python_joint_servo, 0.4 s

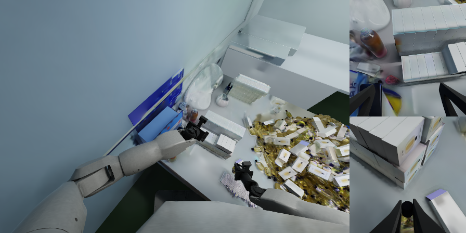R joints 3 -65 67 98 -62 24 -34, 318 -360 131, 80 2 -61, 3 -100 1, 15. L joints 30 27 -71 -96 56 34 -28, 514 -104 272, 54 -45 -71, -64 -77 0, 90. Torso joints -30. Base. Camera 161 61 999, 53 -1 -85, 0 -100 1
right.servo_j([0.058, -1.136, 1.161, 1.709, -1.082, 0.415, -0.585])
right.gripper.move(0.015)
left.servo_j([0.515, 0.475, -1.233, -1.674, 0.984, 0.596, -0.483])
left.gripper.move(0.090)
torso.move(-0.030)
base.move(0.000, 0.000, 0.000)

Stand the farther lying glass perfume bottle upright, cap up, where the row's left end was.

right.servo_j([0.098, -0.966, 1.130, 1.612, -0.848, 0.556, -0.695])
right.gripper.move(0.000)
